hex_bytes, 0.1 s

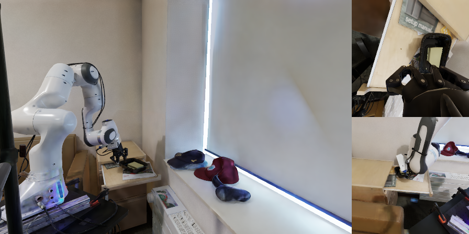R -383 513 1219, 20 95 25, 62 -32 72, 42. Camera 543, 0 13 99, 100 -2 0

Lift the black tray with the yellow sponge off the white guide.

80580283D80080080083C
